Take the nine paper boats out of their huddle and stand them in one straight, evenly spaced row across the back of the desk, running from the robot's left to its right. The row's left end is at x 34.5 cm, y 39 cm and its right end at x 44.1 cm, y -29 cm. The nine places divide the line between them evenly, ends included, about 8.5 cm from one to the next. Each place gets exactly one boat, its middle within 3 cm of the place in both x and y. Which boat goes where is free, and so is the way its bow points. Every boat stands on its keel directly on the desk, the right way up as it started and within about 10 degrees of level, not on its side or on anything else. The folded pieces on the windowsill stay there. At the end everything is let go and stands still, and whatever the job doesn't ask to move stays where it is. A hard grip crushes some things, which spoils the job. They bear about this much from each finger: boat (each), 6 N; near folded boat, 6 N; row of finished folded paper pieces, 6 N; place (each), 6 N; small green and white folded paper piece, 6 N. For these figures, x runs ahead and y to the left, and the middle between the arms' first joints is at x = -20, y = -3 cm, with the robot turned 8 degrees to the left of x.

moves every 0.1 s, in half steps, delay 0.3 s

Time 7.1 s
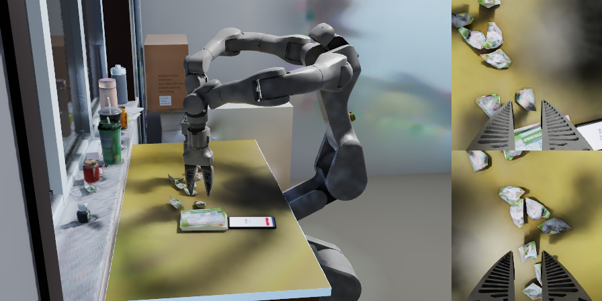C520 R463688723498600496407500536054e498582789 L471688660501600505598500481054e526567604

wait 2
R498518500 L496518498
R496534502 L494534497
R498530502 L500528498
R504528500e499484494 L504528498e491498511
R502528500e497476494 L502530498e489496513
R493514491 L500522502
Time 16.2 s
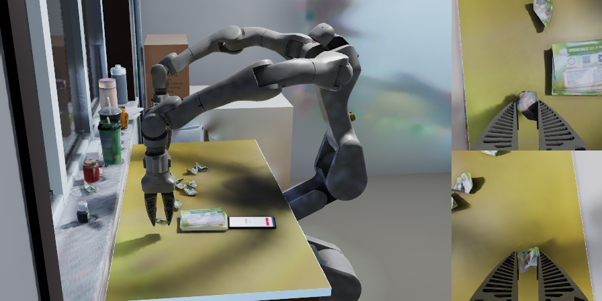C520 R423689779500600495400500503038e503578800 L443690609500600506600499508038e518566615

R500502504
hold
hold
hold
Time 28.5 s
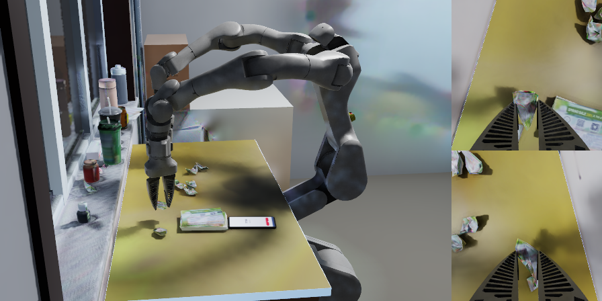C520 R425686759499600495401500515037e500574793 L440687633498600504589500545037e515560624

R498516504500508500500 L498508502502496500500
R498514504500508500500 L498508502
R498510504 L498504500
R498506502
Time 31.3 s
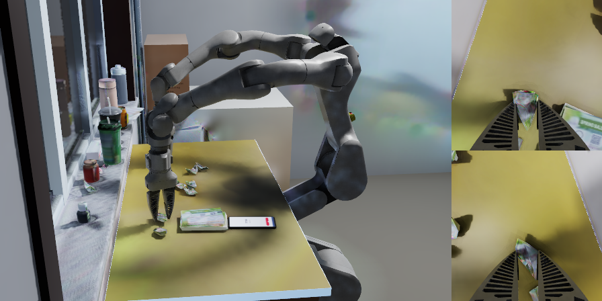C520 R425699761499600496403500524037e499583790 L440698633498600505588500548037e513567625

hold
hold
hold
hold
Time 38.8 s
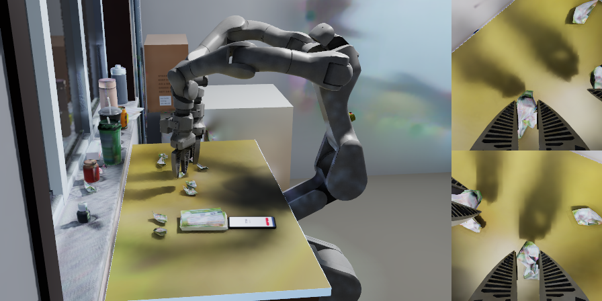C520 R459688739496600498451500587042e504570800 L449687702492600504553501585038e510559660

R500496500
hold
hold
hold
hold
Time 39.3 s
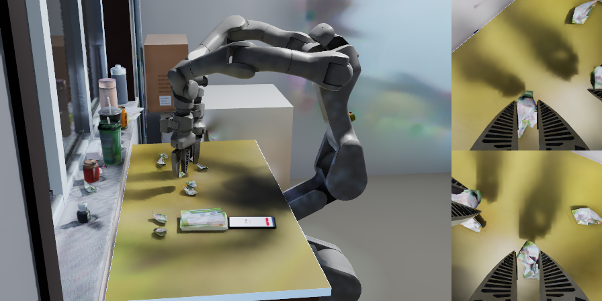C520 R459687739496600498451500587042e504570800 L450687702492600504553500585038e510558660

R490492501500498500500 L498490486500504498500
R482484500500494500500 L493482469500508498500
R464486498500492500500 L484486444498510500500
R454492497500492500500 L482494430498510500500
R468500499 L490498449498506500500
R474506499500496500500 L488498448500506500500e504486486
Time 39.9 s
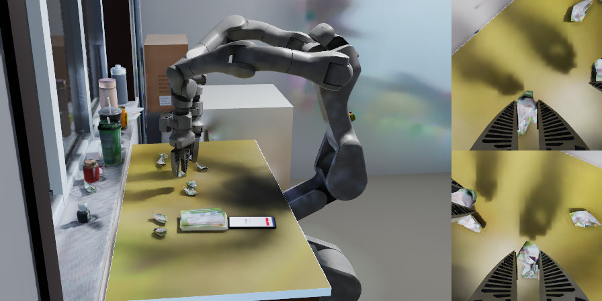C520 R457685739496600498449500586042e503569799 L449685698494600505556500583038e510558658

R464504498500494500500 L485500438500508500500e504484484
R464504498500494500500 L475494435498508502500
R466506498500494498500 L479496437500508500500
R462506498500494498500 L480498429500508500500
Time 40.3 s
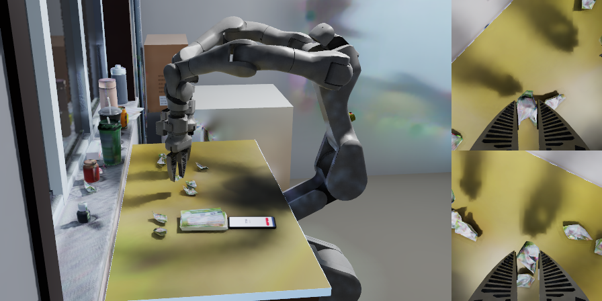C520 R449684739495600498446499584042e501571794 L447685687495600505561499579038e510556654

R462506498500494498500 L480498429500508502500
R464508496500494498500e487502456 L479498431500510502500
R466508496500494498500e489498455 L479500431498510500500
R463500492500494502500 L484500446498508500500
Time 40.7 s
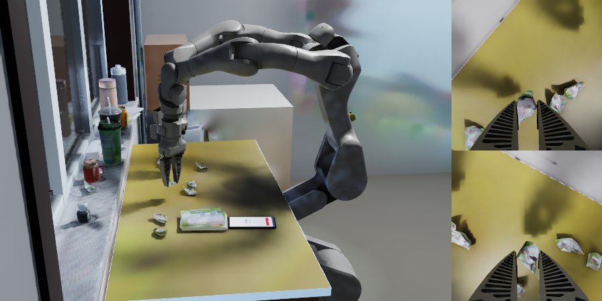C520 R440684739495600497442499582042e498574787 L444684674495600504566500575038e510555650

R469504493500494502500 L484502458500506500500
R478514500 L486504460500508500500
R486516498500496500500 L486506464500506502500
R488516499e498498480 L489504473500506502500
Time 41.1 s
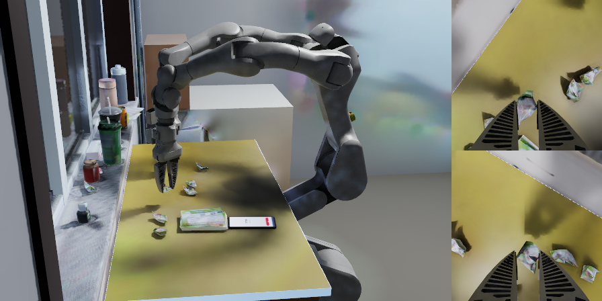C520 R433684738496600497439500579042e496574779 L441685662496600504571500571038e511555646

R490512499e498492482 L494504479
R487502489500496502500 L495508487
R491504491 L497512490500504500500
R494510497 L497514490
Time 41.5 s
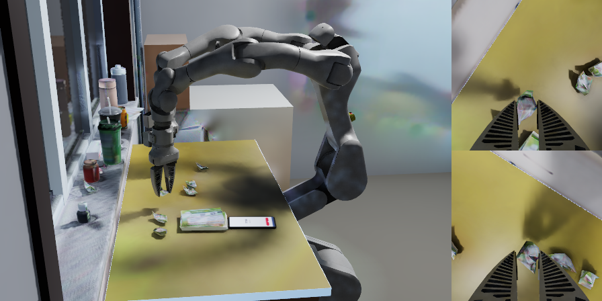C520 R431688740497600498437500578042e495576776 L439685656496600504573500568038e510555645

R496512500 L497514490
R496514500500496500500 L497514490498504500500
R496514500 L499514492
R498512500e500492496 L499512494
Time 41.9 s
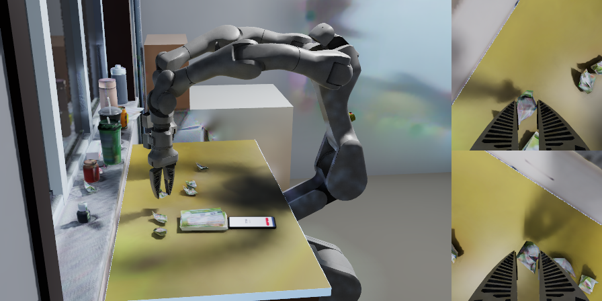C520 R429688738496600498436499577042e495575774 L438687655496600504575500567038e510557645

R500508500e500490498 L499506494
R493496491 L499504494
R497498492 L498502496
R499500494 L498502496
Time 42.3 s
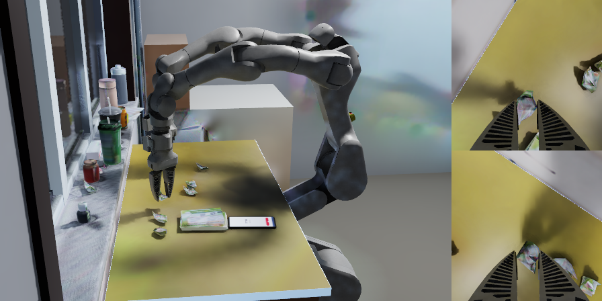C520 R430690740497600498436499576042e495576773 L438689654497600504575500566038e510558645

R497498494 L498502496
R498500496 L498502496
hold
hold
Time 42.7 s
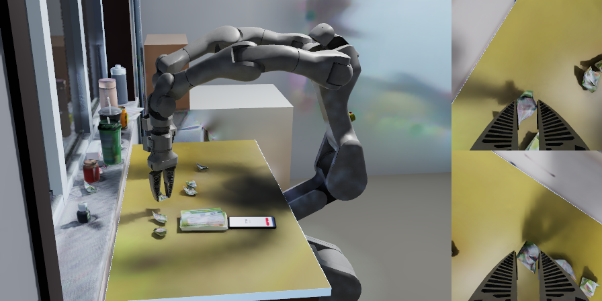C520 R429690739496600498435499576042e495575773 L438689654497600504575500566038e510558645

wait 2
R500514500 L500516500
R500528500 L500528500
R502532502 L500530498
R502522504 L500518498
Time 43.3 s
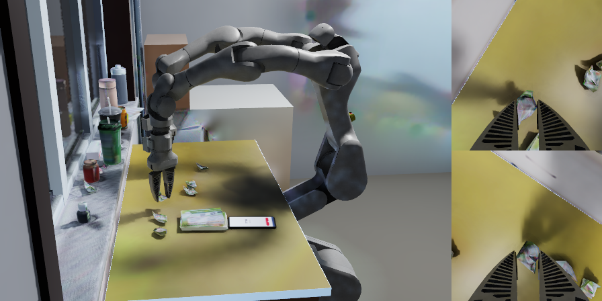C520 R429690738496600498435499576042e495576773 L438690654496600504576500565038e510559645

R500518504 L500514498
R500518504 L498514498
R502520504 L498516500
R501518506 L498514500
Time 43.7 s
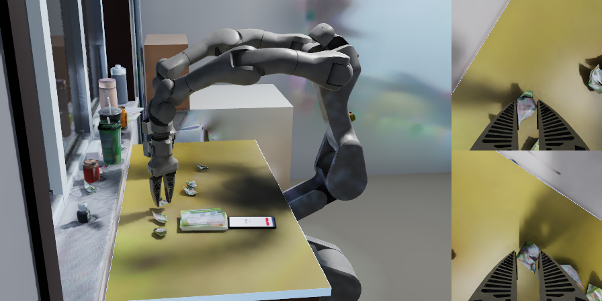C520 R429694738496600497435500576042e495578772 L439694654497600504576500565038e509562645

R499516506 L498514498
R499514506 L498510498
R502514504 L498508498
R501514506 L498508498
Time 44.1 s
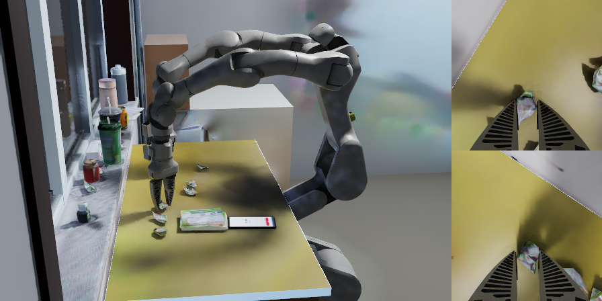C520 R429697738496600497435500576042e495580772 L438697654497600504576500565038e508563646

R501510506500500500515 L498506498500500500517
R501506506500500500515 L498502498500500500517
R503506506502500500509 L500500500500500500510
R501504506
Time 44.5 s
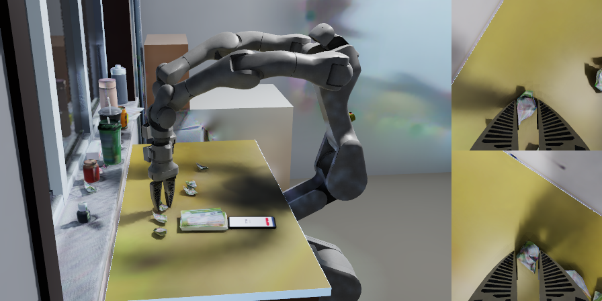C520 R429699737496600497435500576045e495581771 L438699654497600504576500565041e508565646

R502502502
hold
hold
hold
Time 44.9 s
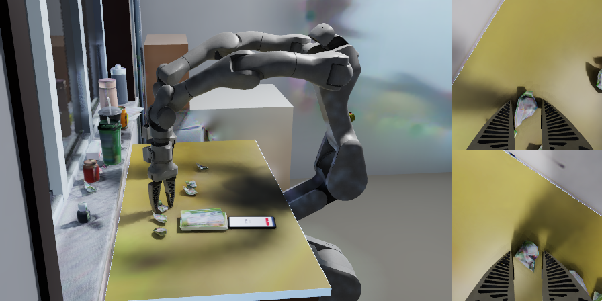C520 R429699738496600497435499576056e495581772 L438699654497600504576500565054e508565646

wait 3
R500488502 L500482500
R500476502 L500462500
R502460500 L501442506500506500500
R502450500 L505432513500512500500
R508446503500506500500 L513442530500522502493
R518444504498510500500 L521456547500532502493
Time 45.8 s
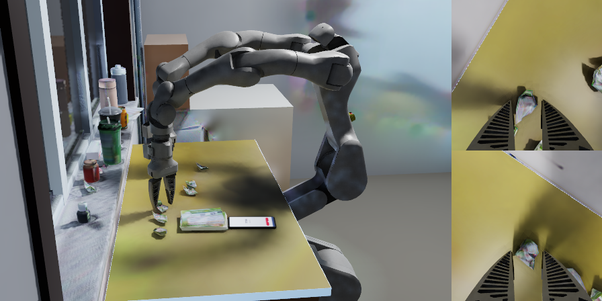C520 R429697738496600498435499576056e495579772 L438694654497600504576500564054e509561645

R533458512500514500500 L528476559500534500500
R545470515500516502500 L529490566500534500500e506482499
R533480512500510500500 L521498549500522500500e503492494
R533486512498510502500 L527500547502522498500
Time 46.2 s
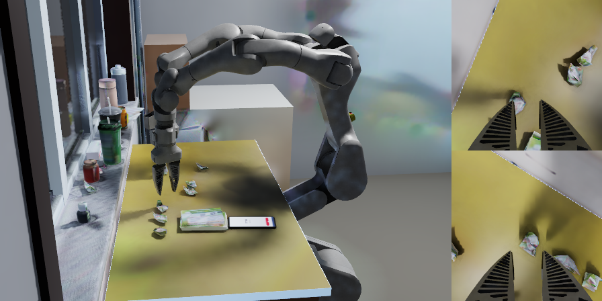C520 R433688739497600498439500579056e496573776 L442685661497600504586500551047e511552645

R549492513500512502500e521460551 L530502554500528498500
R539494514500510502500e518466540 L523498551502522500500
R531490507498510502500 L523496551500522500500
R543494511498514502500 L526496559500530500500
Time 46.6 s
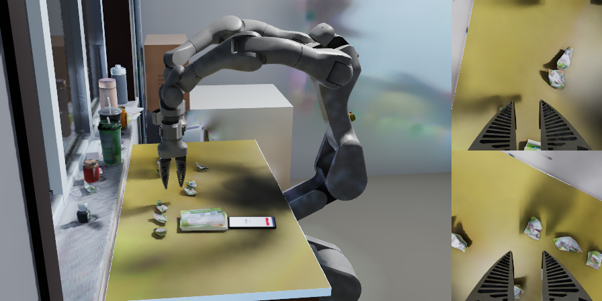C520 R442686741497600498446500584056e498566786 L447685671498600504594500534047e512550645

R533494510500510502500 L521496551502524500500
R531492507500510502500 L521498549500524500500
R541494509500516502500 L526498557500532500500
R528494505498510502500 L521496545502522500500e499498506
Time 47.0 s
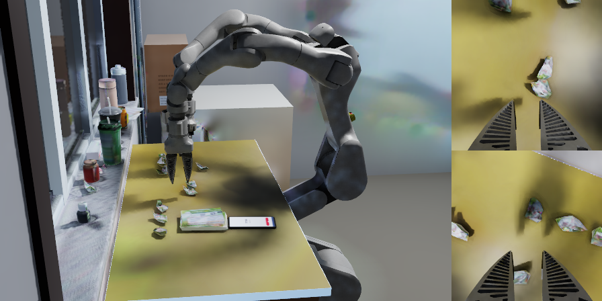C520 R451686744497600498453500589056e502561794 L452685681499600505599500517047e513548648

R522492504498510502500 L518496538500522500500e500500502
R525496509500512502500 L518500534500526500500
R524496505500510502500e517500528 L520502534500522498500
R518496502500510502500e515506528 L517502530500520498500
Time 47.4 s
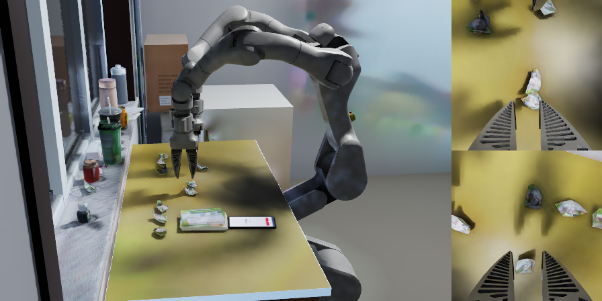C520 R459685746497600499461500592056e506558799 L456684690499600505600501500047e513547651

R518500500498510502500 L513502528500520500500
R518502502498508502500 L511502525500518500500
R514500502498508502500 L512504519500516500500
R506498501 L507502513500510500500
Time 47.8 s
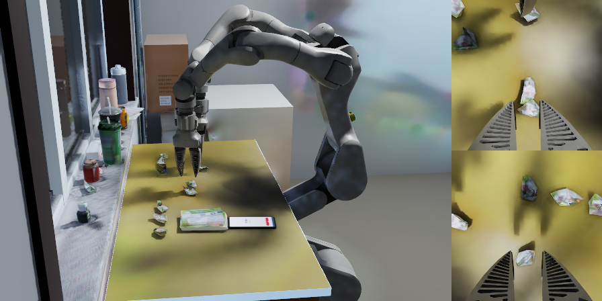C520 R464685748496600499468499595056e508558804 L459685696501600505599500485047e513547653

R502502500500504502500 L505504509500508500500
R500504500500506500500 L503508506500510500500
R502506500 L504510504500512498500
R502508502500506502500 L506512505500512498500
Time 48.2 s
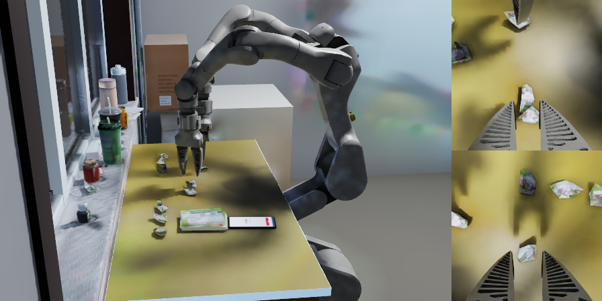C520 R466686748496600499472500596056e510558807 L460685700501600505597501476047e513547654

R504510502500506502500 L503510506500510500500
R504506498e501514508 L504506504500506500500
Re500512504 L504504500
hold
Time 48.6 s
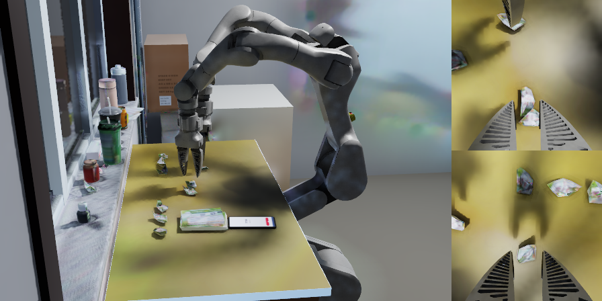C520 R467687748495600499476500597056e511559807 L461687701501600505595501469047e513548655

hold
hold
hold
hold
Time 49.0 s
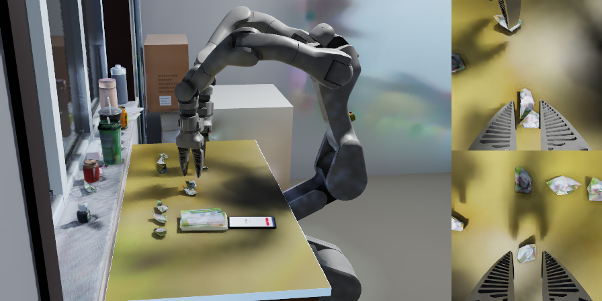C520 R467688748495600499477500597056e511560808 L461687701501600505594500467047e512549655

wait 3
R500518500 L498518498
R500536500 L498536496500498500500
R502544498 L500542498
R500542498 L502542500
R498534498 L500532500
R498526500e494528499 L502524500
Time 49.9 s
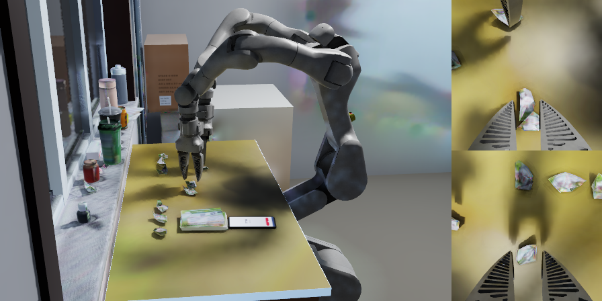C520 R468692748495600499476500597056e510562808 L461692701501600505595501467047e512551655

R498518500e498524502 L500516502
R500514502 L500512502
R498508502 L498508502
R494504501 L498504500
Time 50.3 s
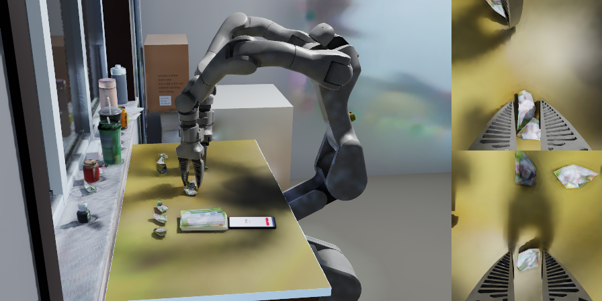C520 R468698748495600499476500597056e509566807 L462698700501600505595500468047e510555656

R494502501500502500481 L498502500500500500481
R494500499500502500481 L498500502500500500480
R496500498500500500491 L498500502500500500492
hold
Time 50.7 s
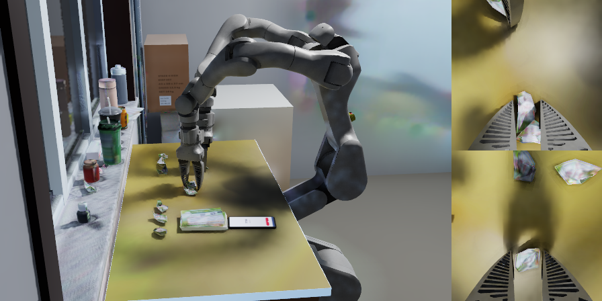C520 R468700748496600499476500597051e509568807 L462699700502600505595500468041e510556656

hold
hold
R500480498 L500480500
R502462498 L502462500
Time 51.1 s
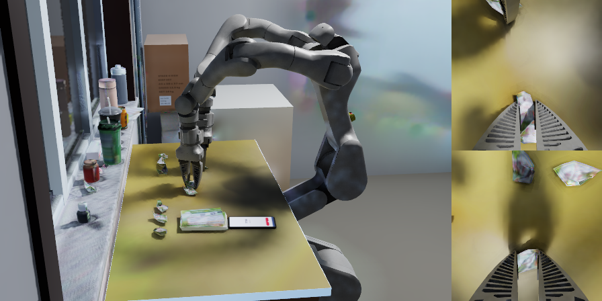C520 R467700748495600499477500597039e509568807 L461699701501600505595500468027e510556656

R498436502 L500436502
R496422500 L500422502
R494448499e513484511 L496448500e508474481
R496478500e505498507 L496478500e502494486
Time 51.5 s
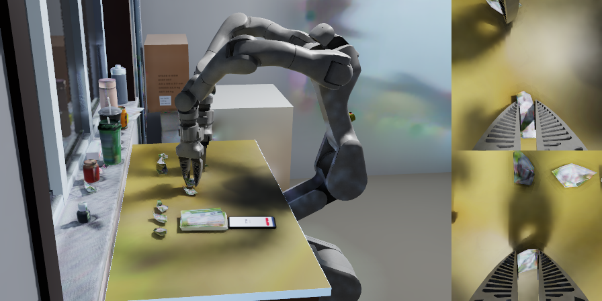C520 R468695748496600499477500597039e509566808 L462695700502600505594500467027e511554656

R504498504 L500498496
R504500504
R502500504
R502502502
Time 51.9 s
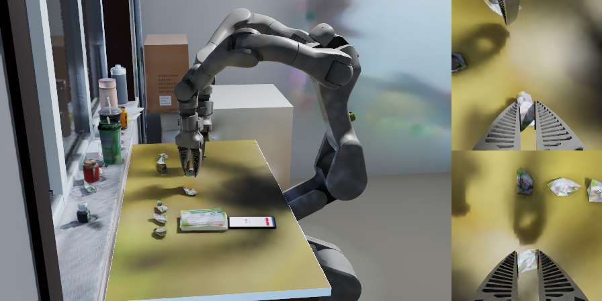C520 R467687748495600499477500597039e511562809 L461686701501600505594501467027e512549654

R502500502
hold
hold
hold
hold
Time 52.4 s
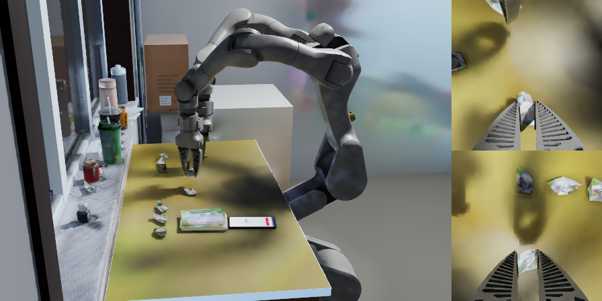C520 R467687748496600499477500597039e511562809 L461686701501600505595500468027e512549653

R487492491 L493492493500488500500
R476482481 L485484486500476500500
R458486465500498502500 L471486473500468500500
R448496456 L458492465500464502500
R447502450500496502500 L456498463500464502500
R447504450 L460500463500468500500
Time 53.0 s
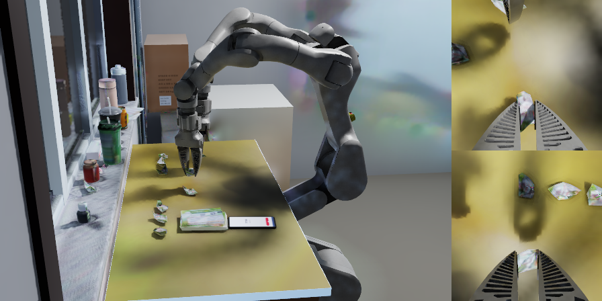C520 R464685746495600499477500597039e509562806 L460685699502600505597499478027e512549653

R460506457 L467500472500476500500
R458506457 L469500472500476500500
R451504450498498500500 L465500468500474500500
R451504450 L464500466500474500500e493522491
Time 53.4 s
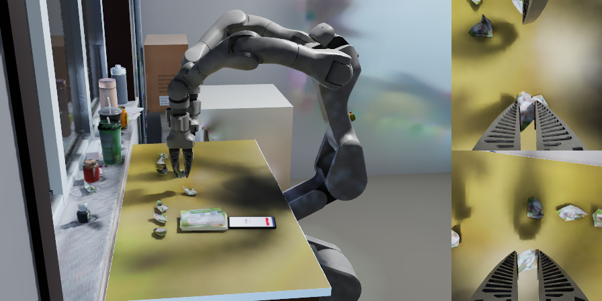C520 R453684737493600499475499597039e503563796 L452684692500600505600500500027e512551652

R453506451498496500500e476548441 L464502466500474500500e493524493
R452506446e477558433 L462508458500472500500
R458514461 L466506464500476500500
R460526461502498500500 L469514470500472500500
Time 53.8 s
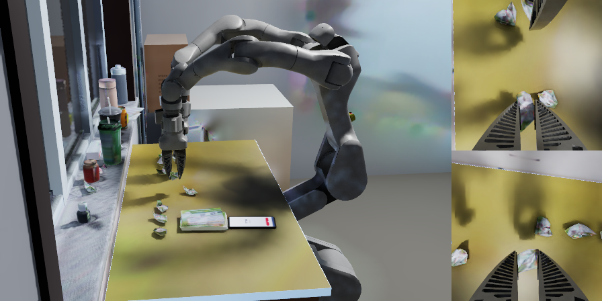C520 R442683729492600498474500597039e498568785 L445684686499600505598500518027e510554651

R458532457 L469522472500468500500
R474526463 L476520479500478500500
R489534475 L485528488500486500500
R494540481498498500500e506554462 L491536493500490500500
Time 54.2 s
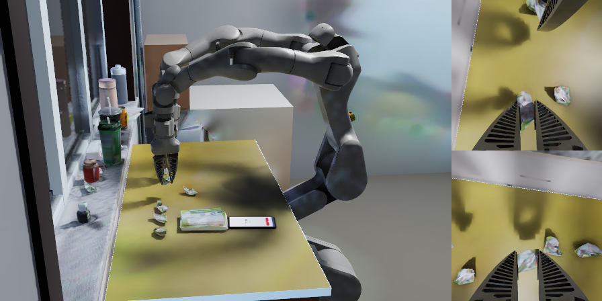C520 R432685721492600499473499596039e495578772 L438686678498600505593500537027e509559652

R498540484e508552465 L491536493500492500500
R504534496 L492526495
R505526494 L496522500
R503520492e504516480 L498520500
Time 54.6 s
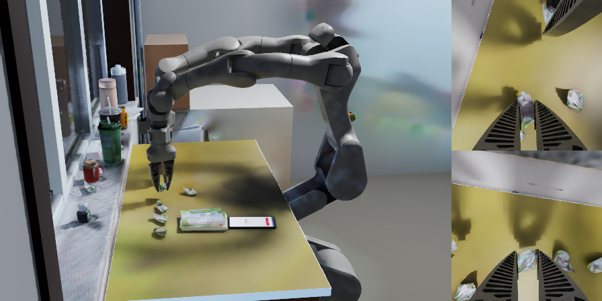C520 R428691717491600498472499596039e495587762 L435691675498600504589500546027e508565655

R503520494 L496518498
R505516494 L494514497
R505516494 L494514497
R503514494e504508486 L496514498
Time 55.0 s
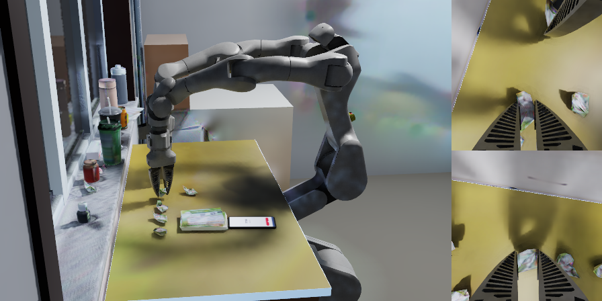C520 R428695717491600498472499596039e496592759 L435695675498600505588499547027e507569656

R501514494 L496512498
R500514496 L494510497
R504510498500498498517 L494506497500500502520
R504506498500498498517 L496504498500500502520
